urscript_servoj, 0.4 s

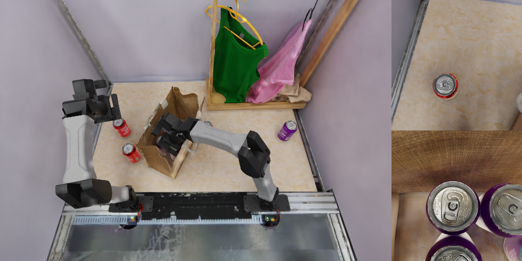R joints 59 116 99 -44 -2 -5, 237 96 105, 21 44 -88, 91 -42 1, 73. L joints 11 78 91 -66 0 0, 296 361 263, 59 11 -80, 19 -98 1, 74. Camera -159 -17 942, 50 3 -86, 0 -100 -3
servoj([1.0295, 2.0207, 1.7317, -0.7760, -0.0425, -0.0956]) # right
rq_move(3) # right
servoj([0.1876, 1.3572, 1.5863, -1.1514, 0.0055, -0.0049]) # left
rq_move(1) # left

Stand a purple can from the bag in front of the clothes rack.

servoj([1.0314, 2.0477, 1.7231, -0.7543, -0.0400, -0.0840]) # right
rq_move(0) # right
rq_move(0) # left
